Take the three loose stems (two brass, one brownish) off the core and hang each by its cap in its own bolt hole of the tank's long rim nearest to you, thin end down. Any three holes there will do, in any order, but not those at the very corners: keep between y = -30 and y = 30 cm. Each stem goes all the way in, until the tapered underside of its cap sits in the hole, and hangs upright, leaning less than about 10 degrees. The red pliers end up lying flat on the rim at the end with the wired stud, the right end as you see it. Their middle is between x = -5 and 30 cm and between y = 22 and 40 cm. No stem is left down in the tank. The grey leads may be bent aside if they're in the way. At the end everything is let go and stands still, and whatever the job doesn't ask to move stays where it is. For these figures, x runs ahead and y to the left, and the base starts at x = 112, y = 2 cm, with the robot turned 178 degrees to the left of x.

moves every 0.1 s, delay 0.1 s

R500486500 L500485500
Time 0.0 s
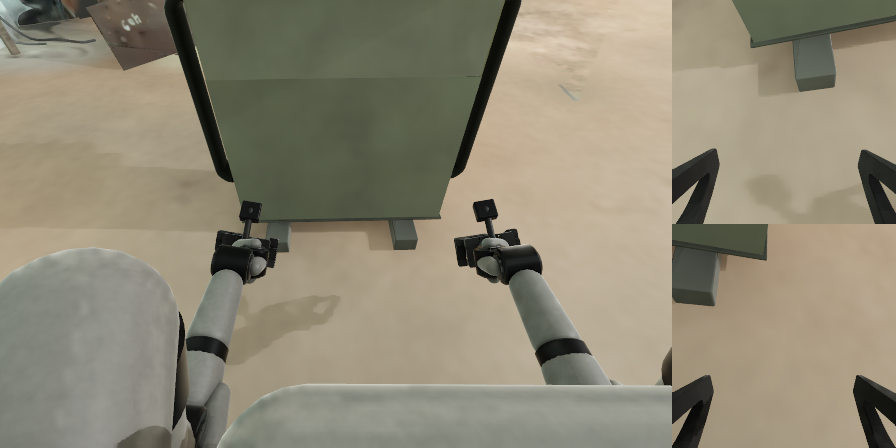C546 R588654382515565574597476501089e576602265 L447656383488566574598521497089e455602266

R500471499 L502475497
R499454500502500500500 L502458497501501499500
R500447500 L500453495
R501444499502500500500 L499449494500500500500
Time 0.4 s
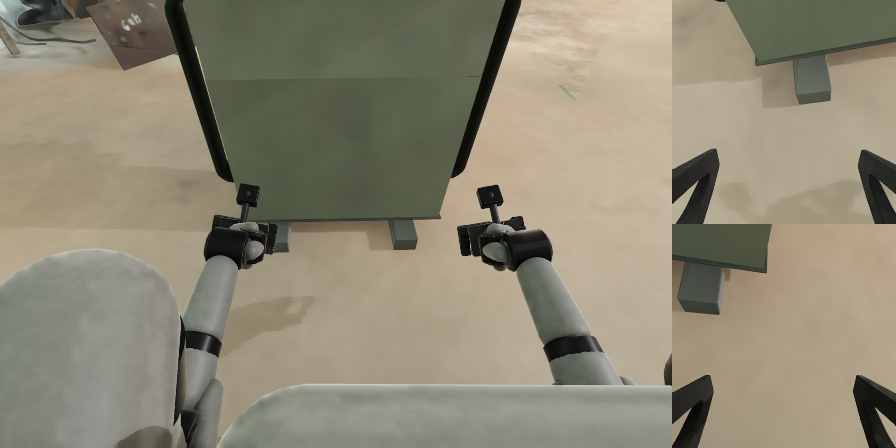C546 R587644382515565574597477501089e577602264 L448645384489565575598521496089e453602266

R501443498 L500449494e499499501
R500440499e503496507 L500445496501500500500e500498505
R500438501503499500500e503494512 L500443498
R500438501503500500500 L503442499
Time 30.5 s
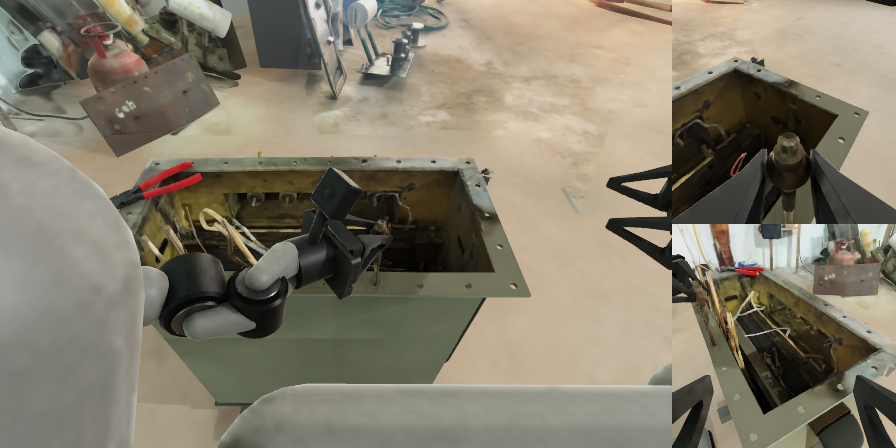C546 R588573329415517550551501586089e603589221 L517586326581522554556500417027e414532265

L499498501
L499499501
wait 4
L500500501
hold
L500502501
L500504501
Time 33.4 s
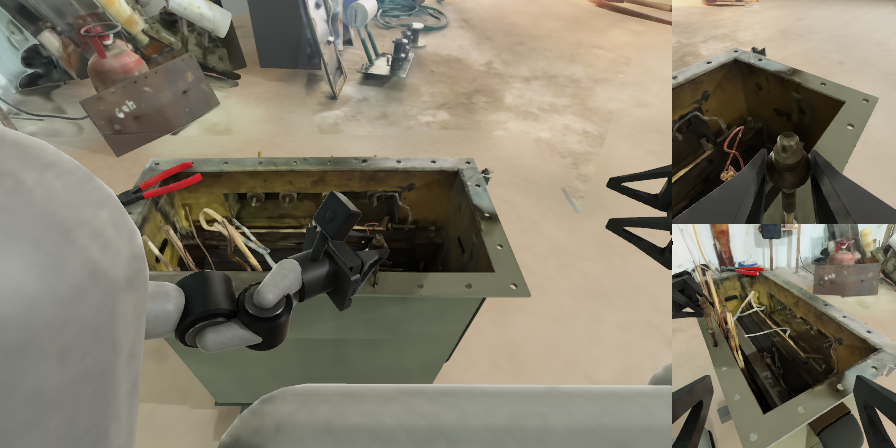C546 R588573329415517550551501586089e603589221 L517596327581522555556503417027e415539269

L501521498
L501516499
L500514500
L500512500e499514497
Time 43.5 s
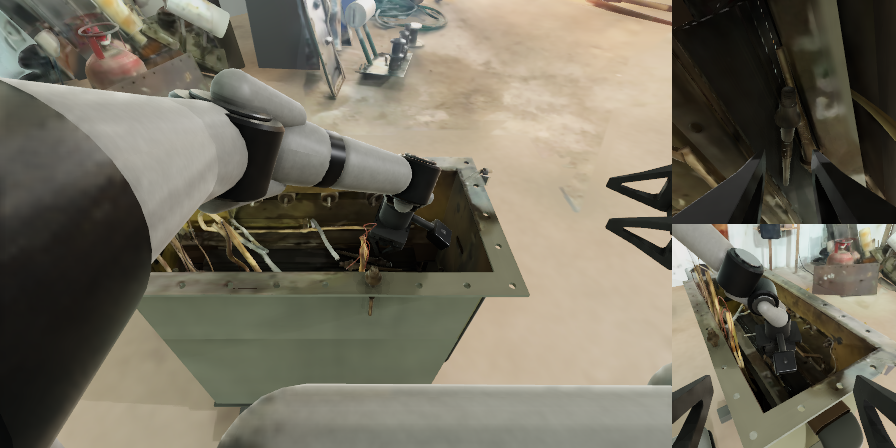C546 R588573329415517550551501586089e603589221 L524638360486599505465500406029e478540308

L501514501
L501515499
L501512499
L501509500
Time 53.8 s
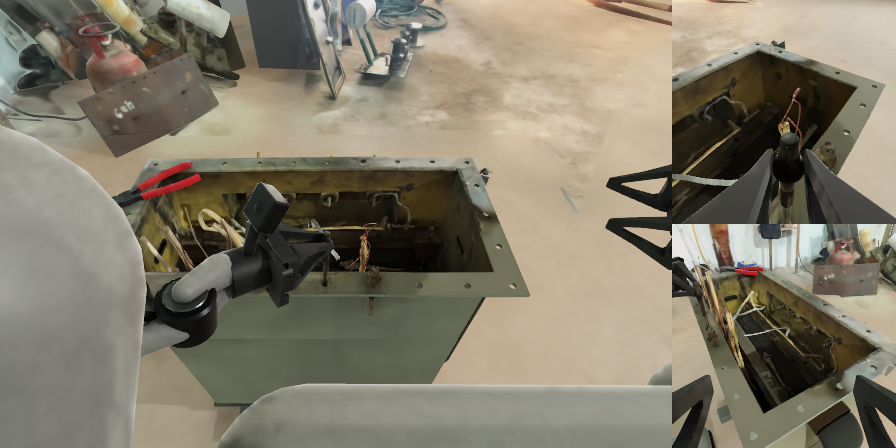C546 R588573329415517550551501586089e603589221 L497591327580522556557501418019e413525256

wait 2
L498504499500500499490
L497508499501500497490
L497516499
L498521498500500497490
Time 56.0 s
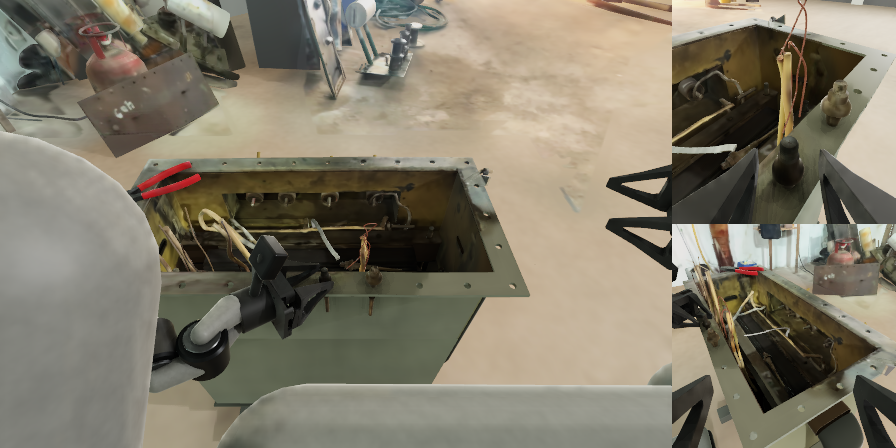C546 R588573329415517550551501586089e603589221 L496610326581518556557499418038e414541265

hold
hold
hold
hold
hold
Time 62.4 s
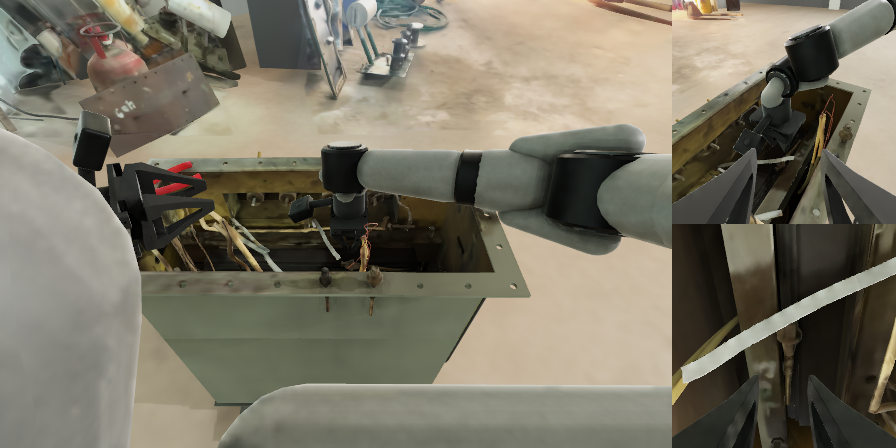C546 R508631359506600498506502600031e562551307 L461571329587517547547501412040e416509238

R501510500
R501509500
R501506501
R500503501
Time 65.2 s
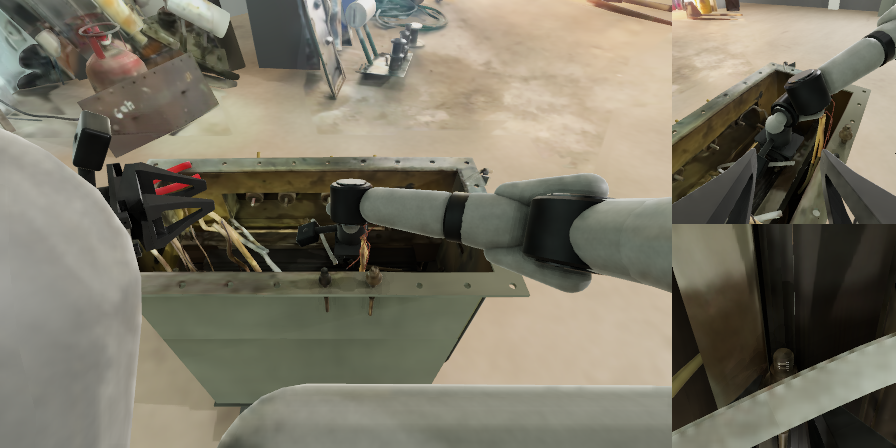C546 R509649360503600500506500600024e560563305 L461571329587517547547501412040e416509238

R500500497500500501477
R501501498500500500477
Re497500500
hold
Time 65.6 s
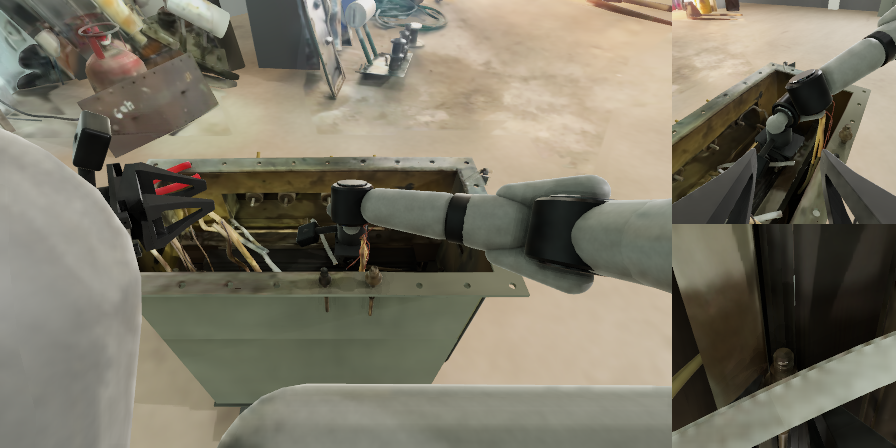C546 R509649360503600500505499600024e561563305 L461571329587517547547501412040e416509238

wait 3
R499489499
R500478499
R500461501
R499450503
R501444505501501504490
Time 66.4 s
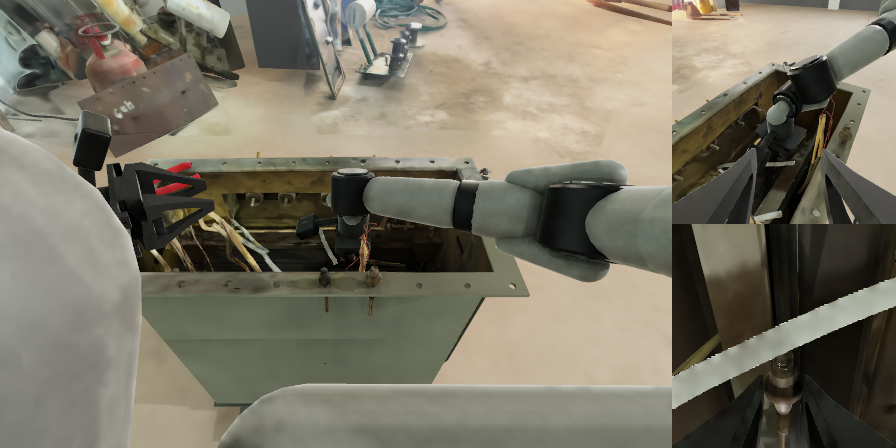C546 R509640359503600500506500600024e564558305 L461571329587517547547501412040e416509238

R503443504502502507490
R509447504503505511490
R510451504504505514490
R512456503505505517490
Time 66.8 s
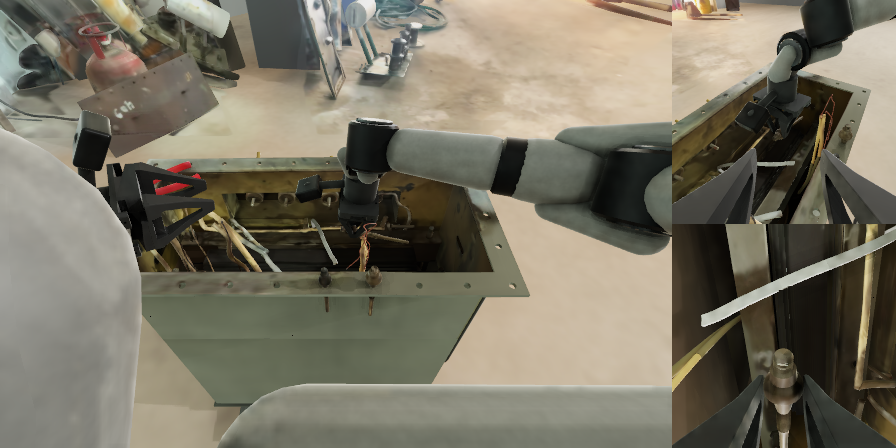C546 R509619360491600503508498600024e574550305 L461571329587517547547501412040e416509238

R514459502504506518490
R516464498504506518490
R516467497504506518490
R517473493504506519490
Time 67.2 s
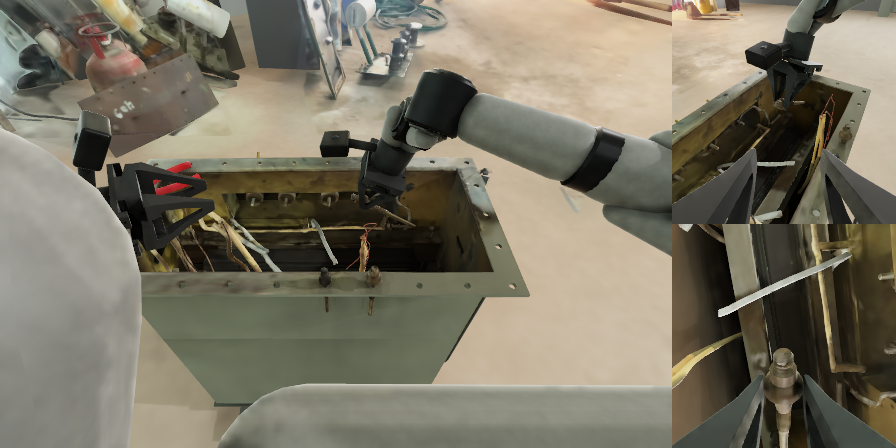C546 R513601361466593512517493598024e590552298 L461571329587517547547501412040e416509238

R518478491504505519490
R519483487504504518490
R519485487504505518490
R519485487504505519490
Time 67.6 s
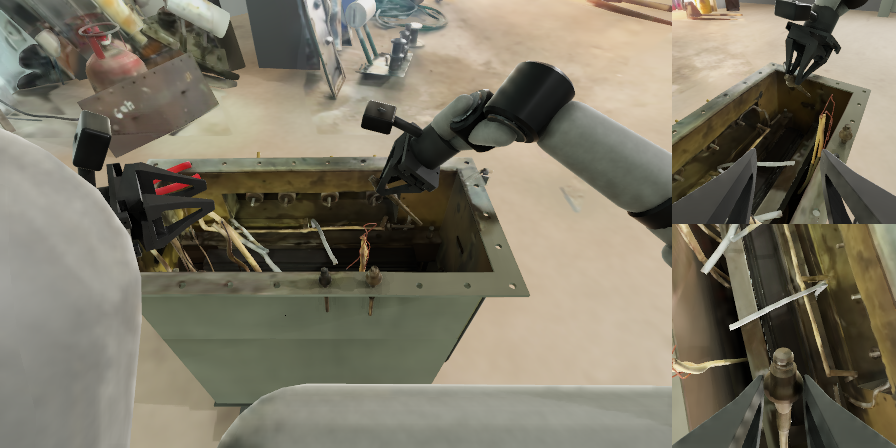C546 R520591358444580522526491596024e603562285 L461571329587517547547501412040e416509238

R518486486504504519490e523520460
R516489482504504518490e520518457
R515490480504505517490
R510494475504504518490
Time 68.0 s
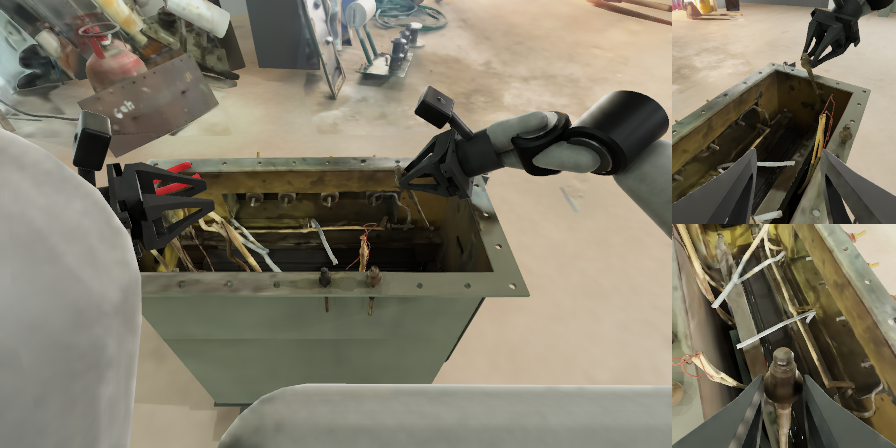C546 R527583353427560533535492593024e612568270 L461571329587517547547501412040e416509238

R509500470503504518490
R514499469504506517490e523365476
R518495467505508519490e506390479
R522492469505509516490e496426480
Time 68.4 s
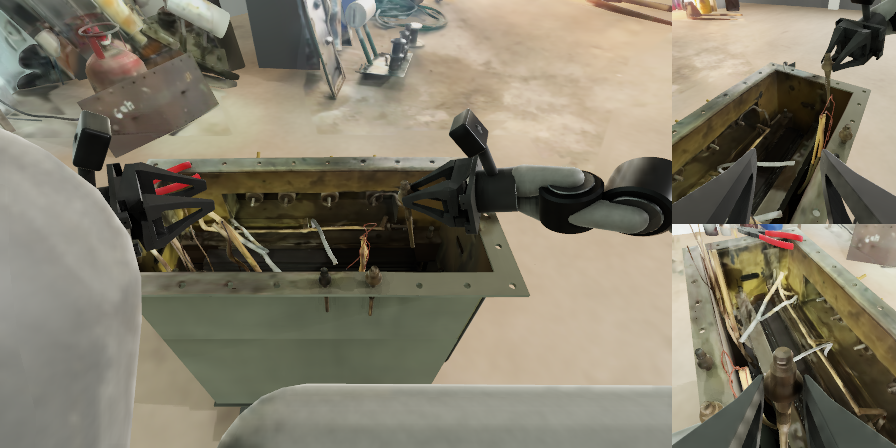C546 R526583343415539536538497592024e623545259 L461571329587517547547501412040e416509238

R515493473505505509490
R504492481505501506490
R502493484504500504490
R501494484503500504490
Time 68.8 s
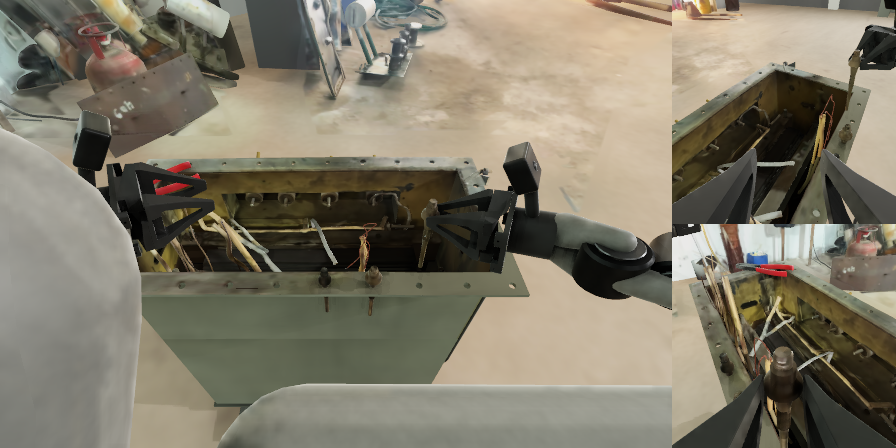C546 R533582332414522546548502588024e621525253 L461571329587517547547501412040e416509238

R501495485502500503490
R500494489502499502490
R499494494
R497497497
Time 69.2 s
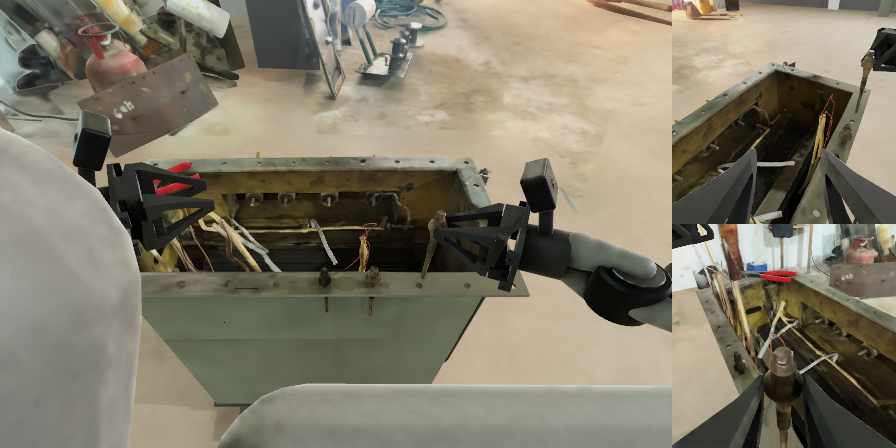C546 R534582326414517548549503587024e620522251 L461571329587517547547501412040e416509238

R497501498
R497503499
R498504500
R499505500
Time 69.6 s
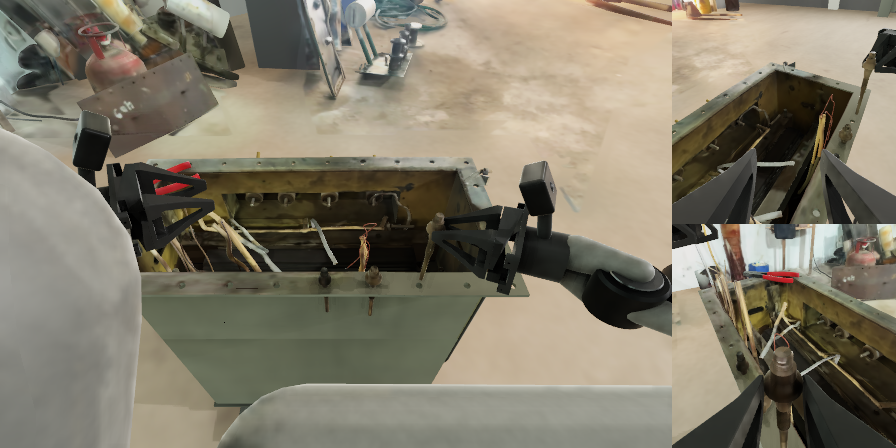C546 R534583325413517547548502588024e620523251 L461571329587517547547501412040e416509238

R499504500
R498500500
R499498500
R499497500
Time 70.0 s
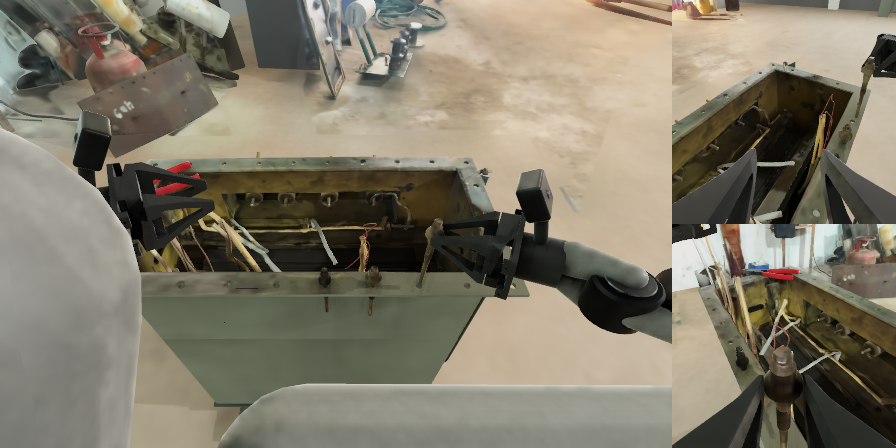C546 R534585325413517547548503588024e621525251 L461571329587517547547501412040e416509238

R498497500
R499498501
R499498501
hold
hold
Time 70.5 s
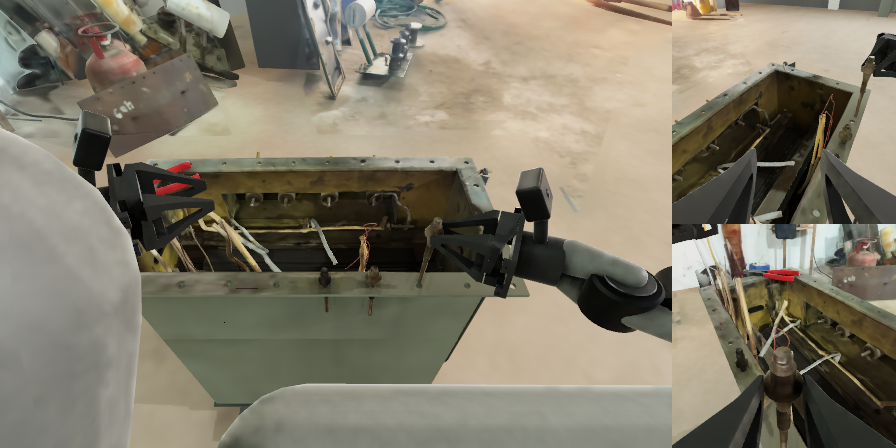C546 R533584325413516547548501588024e621525252 L461571329587517547547501412040e416509238

hold
R501501501
R503503503
R502504503
R500505501
R500505499
R501506499
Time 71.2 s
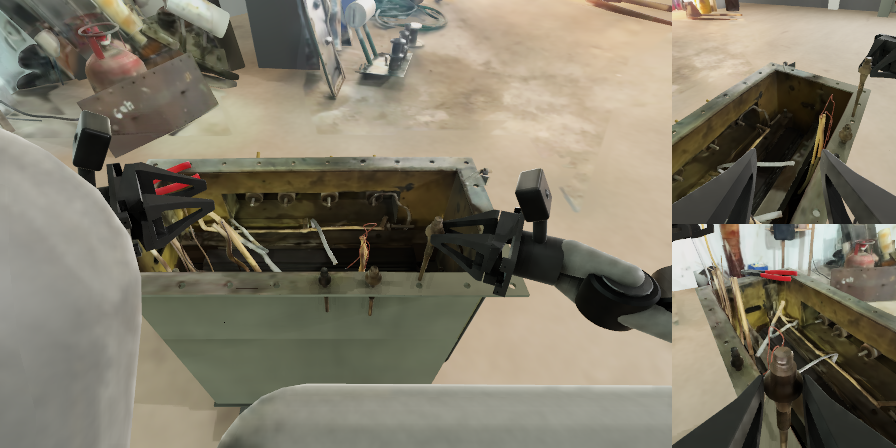C546 R534585326413516547548501588024e621527252 L461571329587517547547501412040e416509238

R500504500
hold
hold
hold
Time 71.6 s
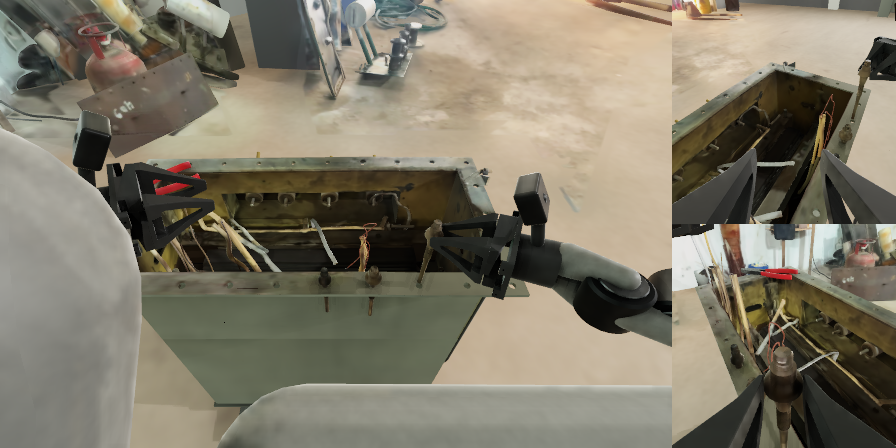C546 R534586326413516547548501588024e621528252 L461571329587517547547501412040e416509238

hold
R501503499
R501504499
R501505499
R500505499
R499505500
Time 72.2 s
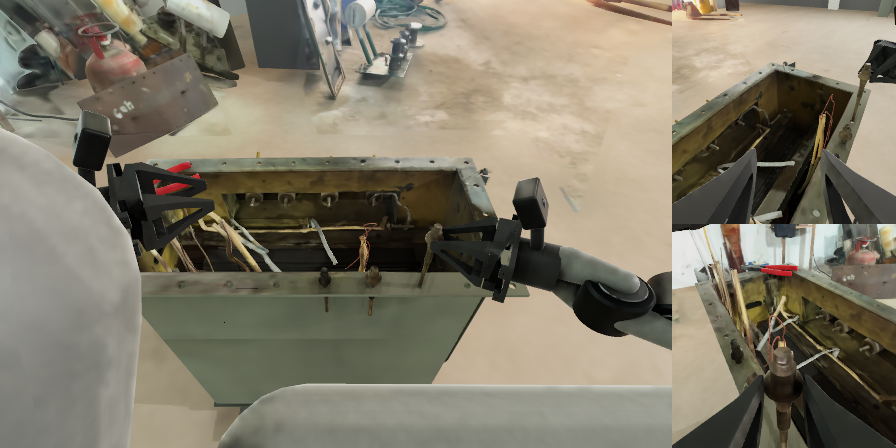C546 R534588326413517547548501588024e621529252 L461571329587517547547501412040e416509238

R499504500
R500502500
hold
hold
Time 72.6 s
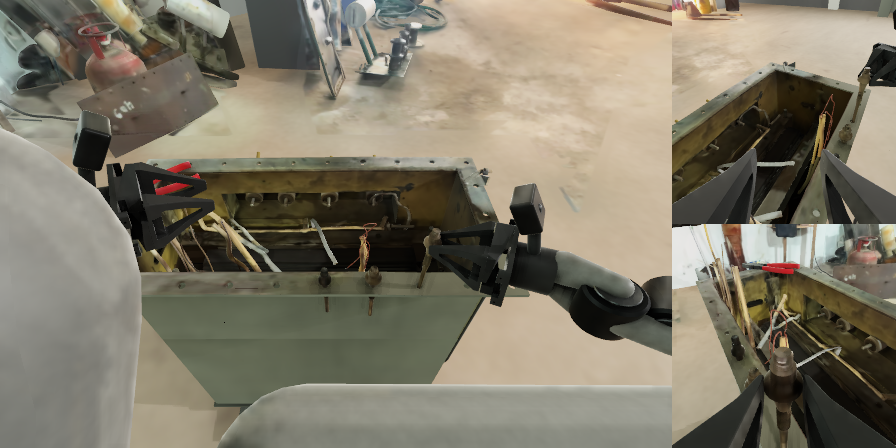C546 R534590326413516547547501588024e622531253 L461571329587517547547501412040e416509238

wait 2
R499504500501501500490
R498509500502501499490
R499518500
R499523500
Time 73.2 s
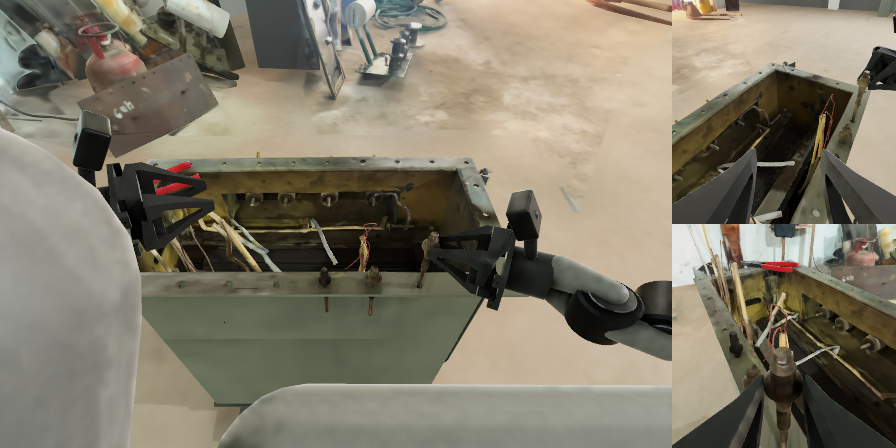C546 R534592326413516547548499588024e622534253 L461571329587517547547501412040e416509238

R500527500
R499524500
R499520500
R499515500
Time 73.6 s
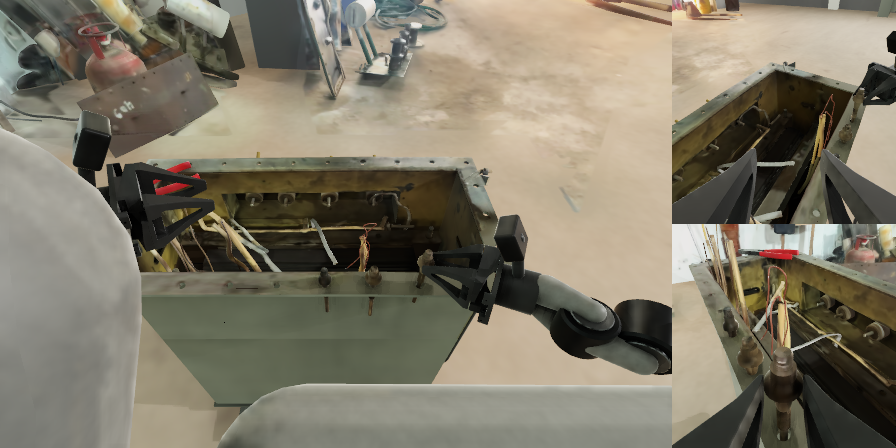C546 R534602326414516548548499588024e622542254 L461571329587517547547501412040e416509238

R499512500e497507505
R499511500e496504505
R499506501
R499504501
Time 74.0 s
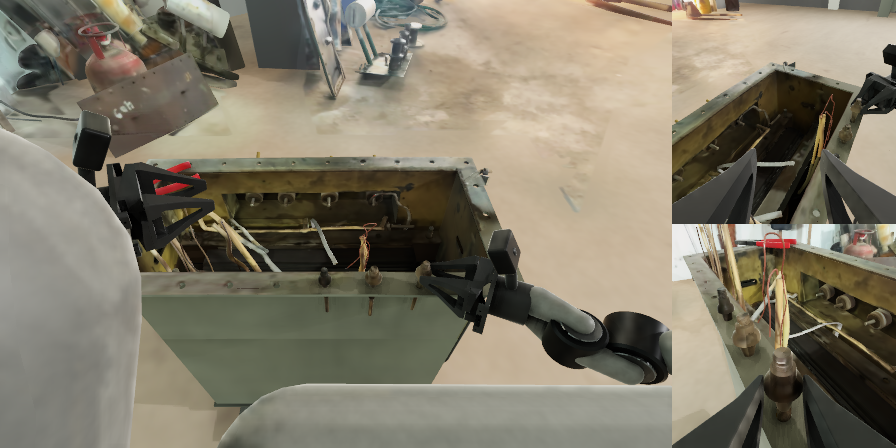C546 R534608326414517549549500587024e621546255 L461571329587517547547501412040e416509238

R499505500
R499507500
R500507500
R500505499
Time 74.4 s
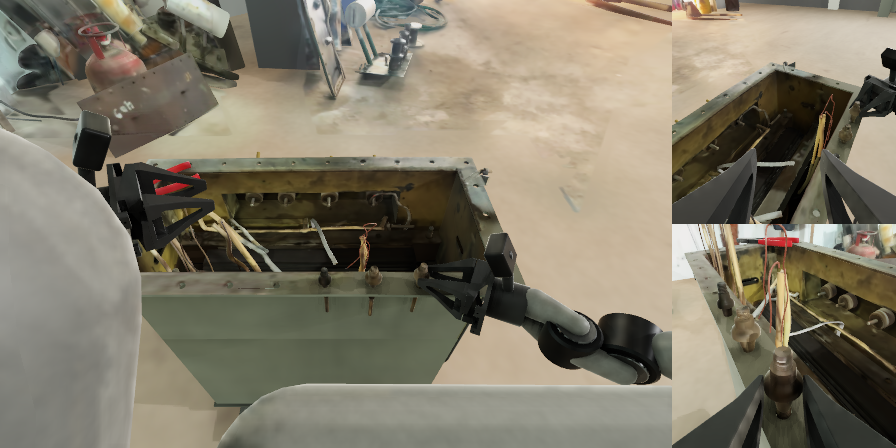C546 R534610326414517548548499588024e621548255 L461571329587517547547501412040e416509238

R499501500501499500519
R499500500500499499519
R500500500500500499517
hold
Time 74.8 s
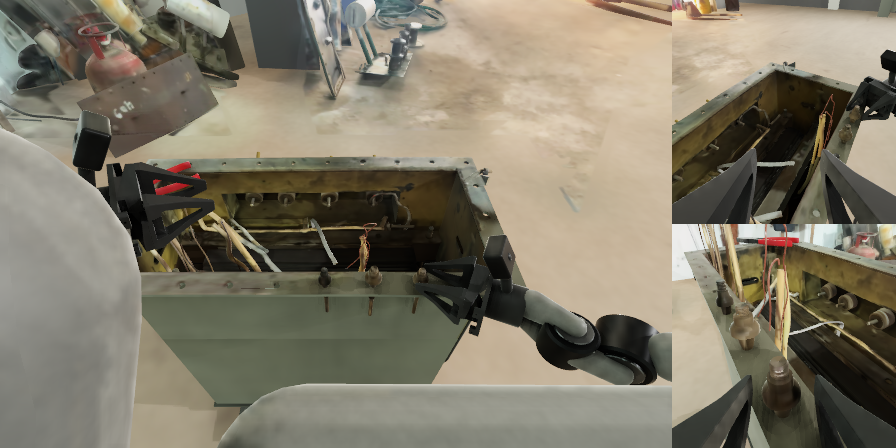C546 R534610326414516548548499588040e621549255 L461571329587517547547501412040e416509238

R500502499
hold
hold
hold
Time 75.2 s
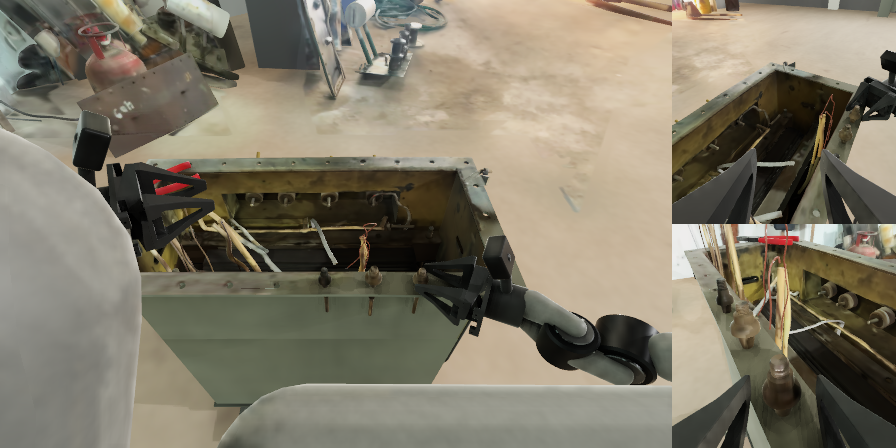C546 R534611326414516547548498588041e621549255 L461571329587517547547501412040e416509238

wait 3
R503489498 L491502507498499504515
R505477497 L483504514495499507515
R504465498 L476505519494498511508
R503461500 L477503521494498511500
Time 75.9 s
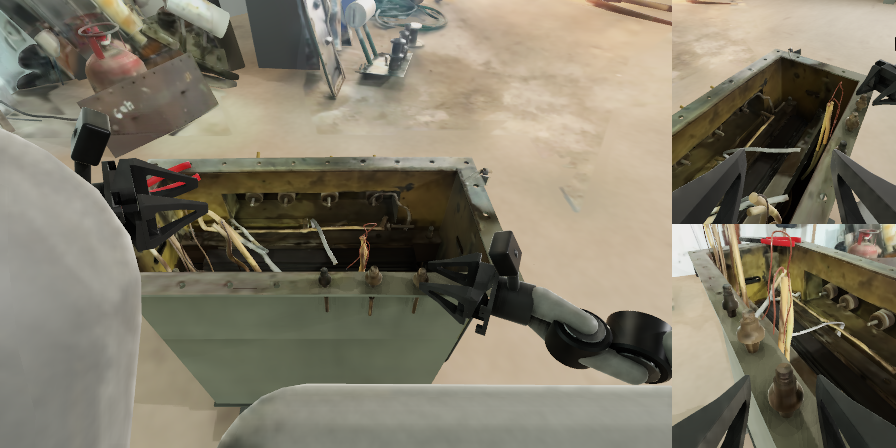C546 R535608325414518547547498588041e621545255 L457573331585523547548500412054e416509239

R502464500 L480502519495499510500
R506466501 L479503518495500510500
R508464501 L477505520494499512500
R508466502 L479503520494499511500
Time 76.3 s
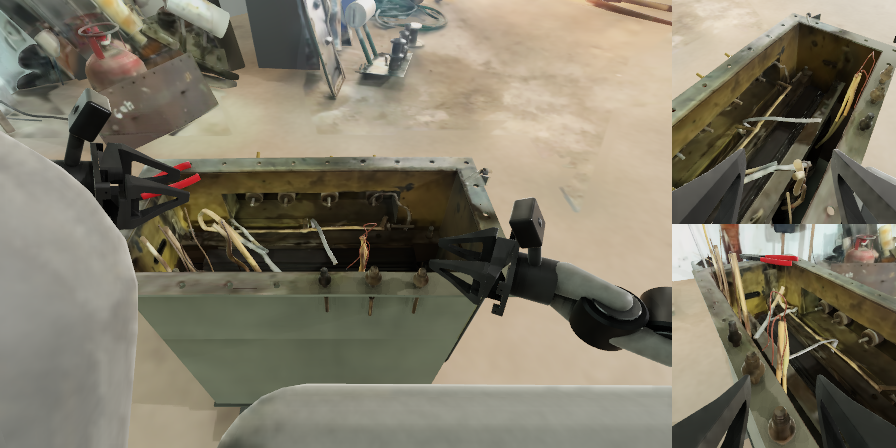C546 R536592325414518547548498588041e621530252 L447575340579541546551499414054e416509241

R516470503 L480502520494499511500
R524473504 L477504520494499511500
R527476505 L478503520495499511500
R530482504501503501500 L480503519494499510500
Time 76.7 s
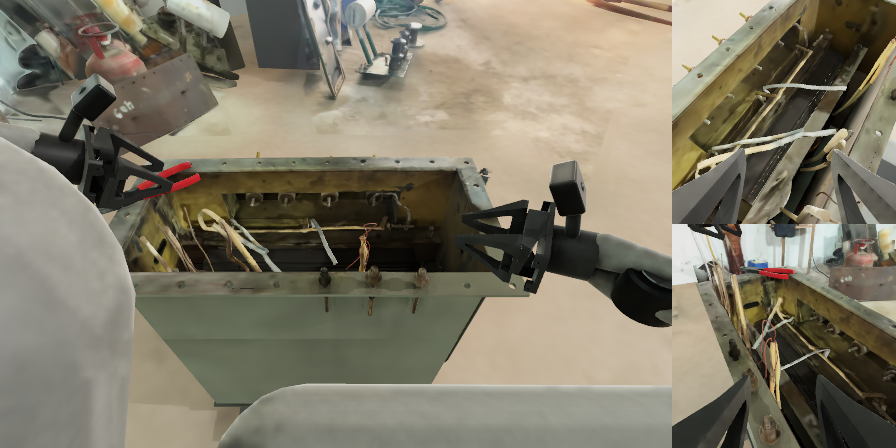C546 R542581325413517547547499588041e618518248 L437578348570557544553500415054e415511246

R536489504500504501500e493485483 L481504518494499510500
R540492504500504500500e494488483 L479503519495499511500
R523487506503501500500 L488501513497500507500
R521489505503502501500 L489501512497500506500
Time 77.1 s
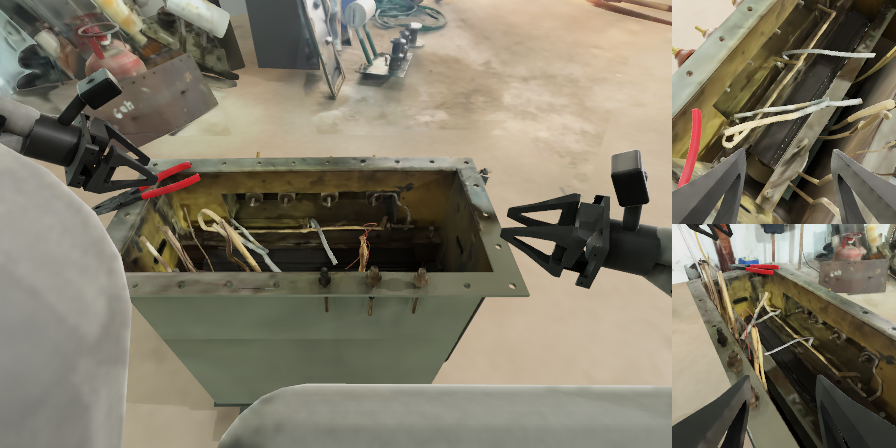C546 R557578326416519550551500586041e616511242 L429580355560569539554501416054e414513252

R531496502501503501500 L484505512495499508500
R541499502500505500500 L479505515494498510500
R528500501500504500500 L489503511496499507500
R526500501500504501500 L490503511497500507500
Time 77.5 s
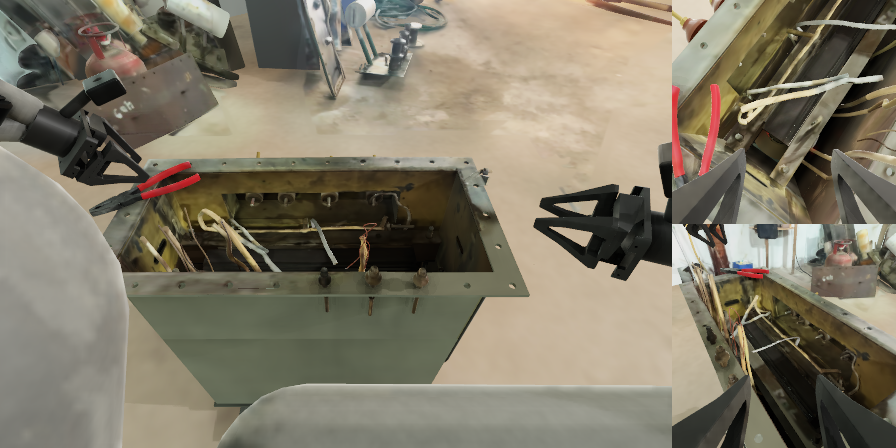C546 R567576327417517553554498584041e615509241 L423583359551578535556500417054e414515257

R532499501500504501500 L485506511495499509500
R540501501500505500500 L481507512494498510500
R528499500500504500500 L490504509497500507500
R527500500500504501500 L490504510497500507500
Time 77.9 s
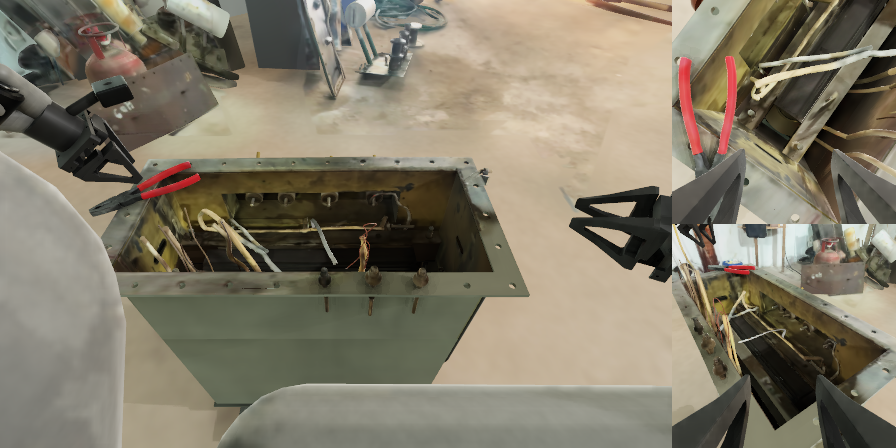C546 R579577327420518557558499582041e614508240 L417587362541586530556501417054e415518263

R533499501500504501500 L485506510495499509500
R541501501500505500500 L483507512494498510500
R527500500501503500500 L491504509497499506500
R526499501501503500500 L491504509497499506500e502509512
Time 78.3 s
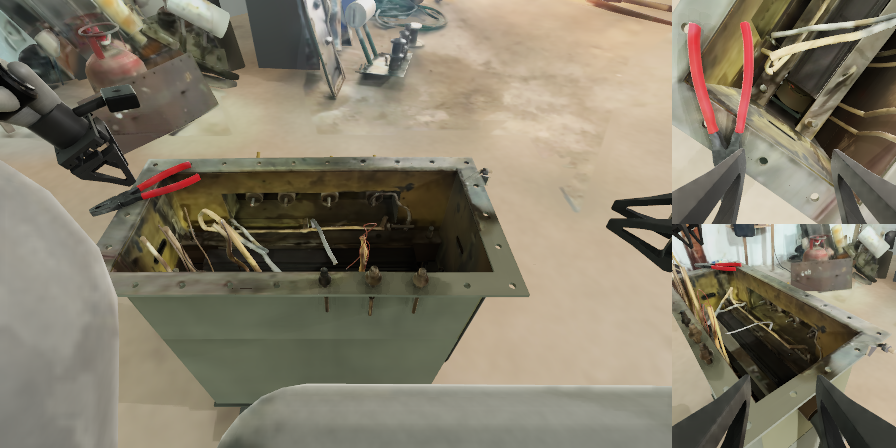C546 R590577327422518560561500579041e614508240 L411590365531592524557502418054e416520268

R532499501500504501500 L484506510495498509500
R540500502501505500500 L482511510494498510500
R526499501501503500500 L491513505495499506500
R524499502501503501500 L492509507496499506500
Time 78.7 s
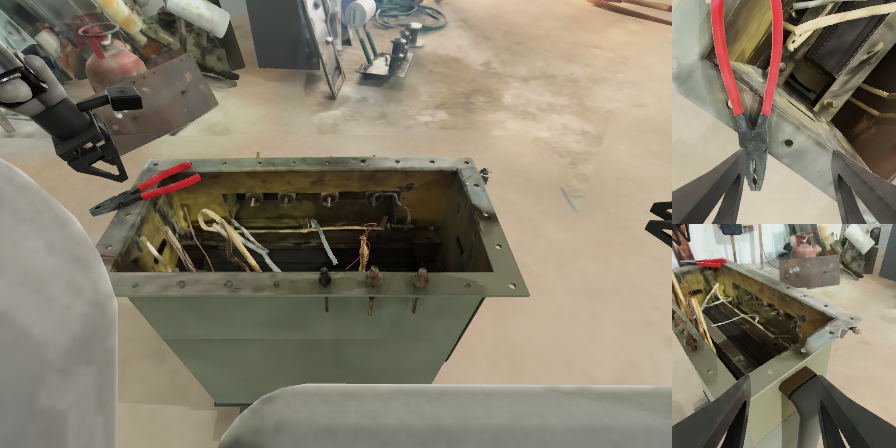C546 R604578327426519564565500576041e615509241 L405592369519596519558505419054e418524275

R528498502501503501500 L486508507495498508500
R531499502501504500500 L487507508495498507500
R523498502 L492505508497499505500
R513499502 L496502506498500503500
